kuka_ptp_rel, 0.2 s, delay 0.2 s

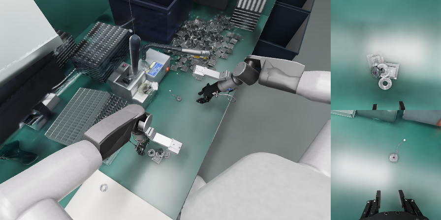R joints 63 83 -86 -100 62 35 21, 433 -329 98, 39 31 -86, 62 -78 0, 34. L joints -97 13 123 -88 -16 11 -59, 383 10 72, 0 0 -100, -53 85 0, 44. Camera 123 88 879, 39 -27 -88, -57 -82 0

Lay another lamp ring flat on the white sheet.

R: GRIP(34.5)
L: PTP_REL {A1 0.29, A2 -0.61, A3 -0.16, A4 -0.14, A5 -0.15, A6 0.90, A7 0.14}
L: GRIP(44.0)
